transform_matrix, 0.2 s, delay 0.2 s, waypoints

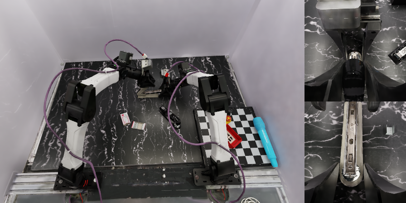R 462 -78 22, -1 93 -38, 100 1 -2, 36. L 462 -43 119, 0 -93 -36, -100 0 -1, 30. Camera -129 -37 835, 55 0 -84, -3 -100 -2
right matrix: 0.011 1.000 -0.012 0.462 0.378 0.007 0.926 -0.078 0.926 -0.015 -0.378 0.022; gripper: 0.036
left matrix: -0.006 -1.000 0.003 0.462 -0.364 -0.001 -0.931 -0.043 0.931 -0.006 -0.364 0.119; gripper: 0.030

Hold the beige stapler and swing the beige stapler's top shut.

right matrix: 0.020 1.000 -0.019 0.460 0.382 0.009 0.924 -0.076 0.924 -0.026 -0.382 0.022; gripper: 0.000
left matrix: 0.024 -1.000 0.008 0.461 -0.327 -0.016 -0.945 -0.067 0.945 0.021 -0.327 0.067; gripper: 0.024
